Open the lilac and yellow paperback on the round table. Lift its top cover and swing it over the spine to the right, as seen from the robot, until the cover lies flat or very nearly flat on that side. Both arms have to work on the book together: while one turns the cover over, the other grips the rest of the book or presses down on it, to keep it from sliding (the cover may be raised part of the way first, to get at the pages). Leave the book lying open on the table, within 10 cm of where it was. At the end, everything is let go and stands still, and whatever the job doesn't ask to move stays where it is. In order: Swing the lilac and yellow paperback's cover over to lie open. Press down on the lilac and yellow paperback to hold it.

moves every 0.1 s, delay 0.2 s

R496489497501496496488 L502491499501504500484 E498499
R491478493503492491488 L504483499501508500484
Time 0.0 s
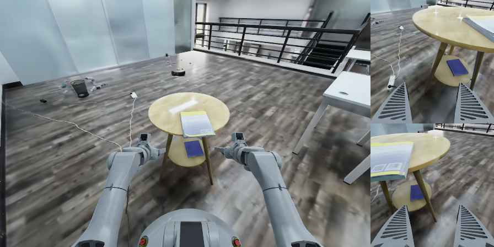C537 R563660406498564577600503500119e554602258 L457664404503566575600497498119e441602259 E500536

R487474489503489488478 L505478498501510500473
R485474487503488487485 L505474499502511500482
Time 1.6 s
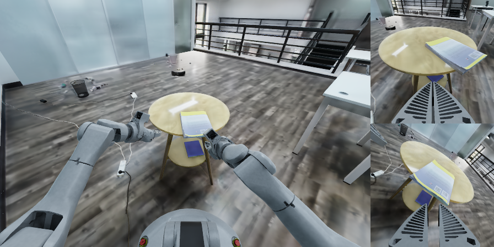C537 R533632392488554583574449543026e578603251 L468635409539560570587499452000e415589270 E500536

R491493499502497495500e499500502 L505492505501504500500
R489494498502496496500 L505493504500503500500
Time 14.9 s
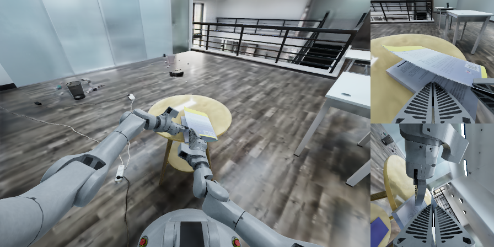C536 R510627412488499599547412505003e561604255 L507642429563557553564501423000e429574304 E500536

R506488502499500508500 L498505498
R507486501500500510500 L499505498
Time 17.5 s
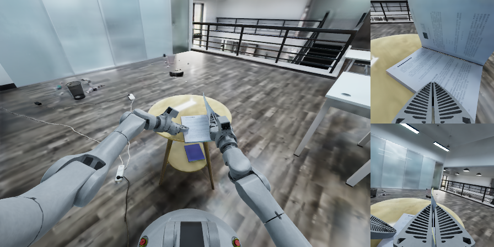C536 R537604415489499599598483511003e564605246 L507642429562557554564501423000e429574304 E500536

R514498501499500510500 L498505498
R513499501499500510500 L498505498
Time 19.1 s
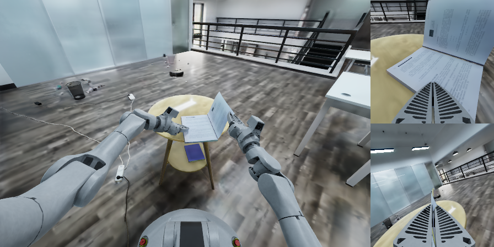C536 R560604417490499599591540510003e561604247 L507642429562557553564501423000e429574304 E500536

R512507503499500510500 L498505498
R511507503499499510500 L498505498
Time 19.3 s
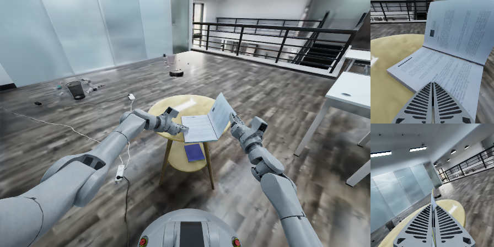C536 R564606418490499599588547509003e560604248 L507642429562557553564501423000e429574304 E500536

R511508503499499510500 L498505498
R510508503498500510500 L498505498
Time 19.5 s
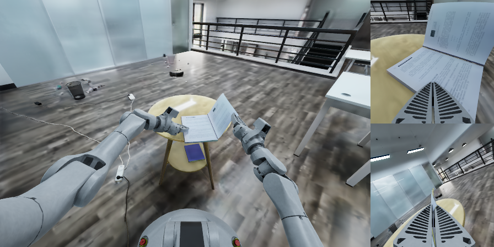C536 R567607418490499599584554509003e560604248 L507642429562557553564501423000e429574304 E500536

R510509503498500510500 L498505498
R510509503499500509500 L498505498
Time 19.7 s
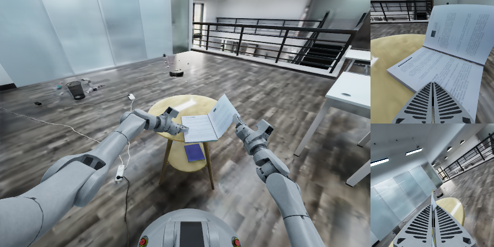C536 R569608418489499599581558509003e560604249 L507642429562557553564501423000e429574304 E500536

R509509503499500509500 L498505498
R509510503498500510500 L498505498
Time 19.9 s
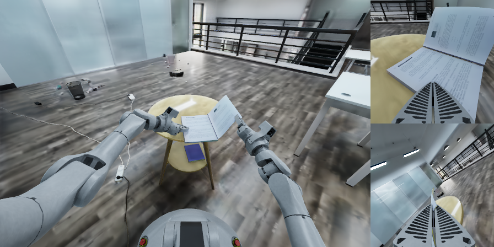C536 R572610418490499599575565508003e559604251 L507642429562557553564501423000e429574304 E500536

R509510503498499511500 L498505498
R508510503499499510500 L498505498
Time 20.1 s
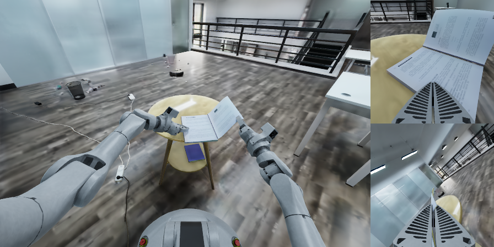C536 R574612419490499599571570508003e559604252 L507642429562557553564501423000e429574304 E500536

R507510503499500509500 L498505498
R507511503499500510500 L498505498
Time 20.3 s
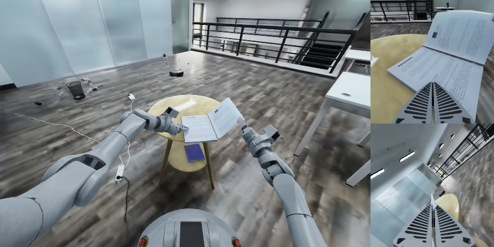C536 R576614419490500599565576507003e559604253 L507642429562557553564501423000e429574304 E500536

R507511503499499510500 L498505498
R507511503498499510500 L498505498
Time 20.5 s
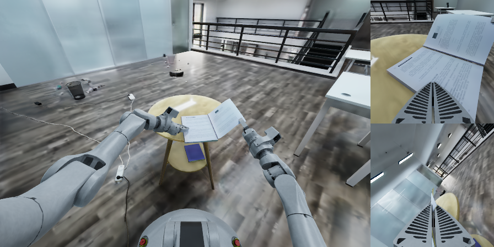C536 R578615419490499599561579507003e559604254 L507642429562557553564501423000e429574304 E500536

R506511503498500510500 L498505498
R505512503499500510500 L498505498
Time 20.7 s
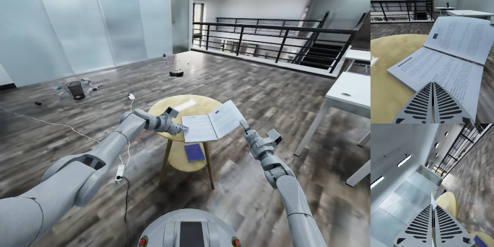C536 R580618419490499599554584506003e559603256 L507642429562557553564501423000e429574304 E500536

R505512503499500510500 L498505498
R505512503499499510500 L498505498
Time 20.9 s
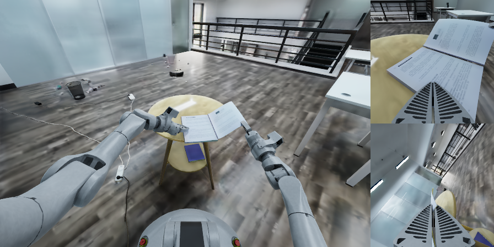C536 R582621419490500599548588505003e559603257 L507642429562557553564501423000e429574304 E500536

R504512503499499510500 L498505498
R503512503499500510500 L498505498
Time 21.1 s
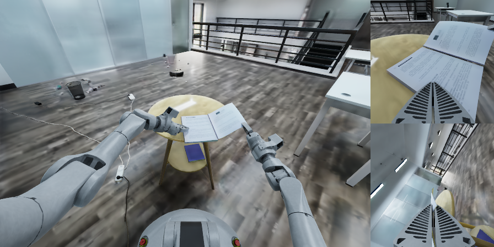C536 R584623419490500600541591504003e559603259 L507642429562557553564501423000e429574304 E500536

R503512503499500510500 L498505498
R503512503499499510500 L498505498
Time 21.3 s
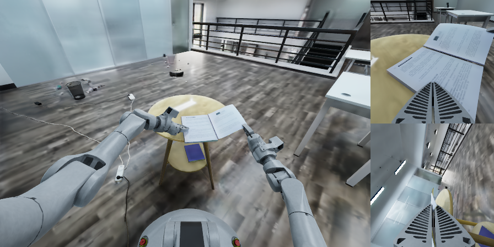C536 R585626420490500599534594504003e560603261 L507642429562557553564501423000e429574304 E500536

R502512503499499510500 L498505498
R501512503499499509500 L498505498
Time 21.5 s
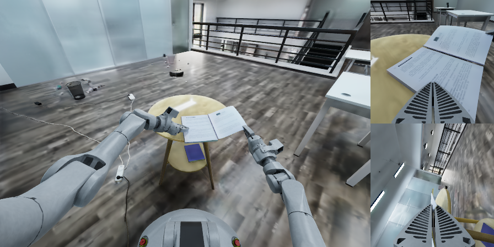C536 R586628420490500600529596503003e560602262 L507642429562557553564501423000e429574304 E500536

R501511503499500508500 L498505498
R500510503499500508500 L498505498
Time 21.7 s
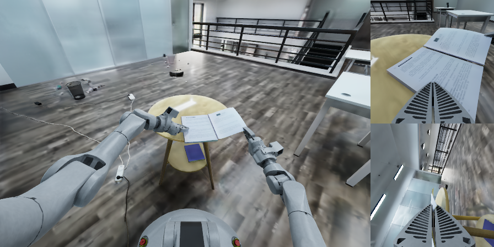C536 R587631420490500599522597503003e560602264 L507642429562557553564501423000e429574304 E500536

R500508503499499507500 L498505498
R499506502499499506500 L498505498
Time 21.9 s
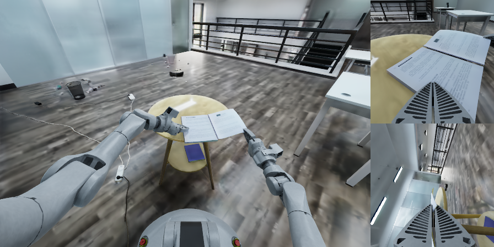C536 R588634420490500600515599502003e561601266 L507642429562557553564501423000e429574304 E500536

R499505502500499506500 L498505498
R499506502500500505500 L498505498
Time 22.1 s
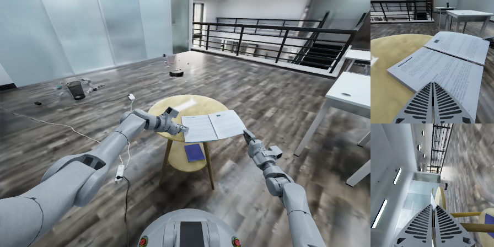C536 R588636420490500600511599501003e561601267 L507642429562557553564501423000e429574304 E500536

R499505503500500505500 L498505498
R499504503499500505500 L498505498
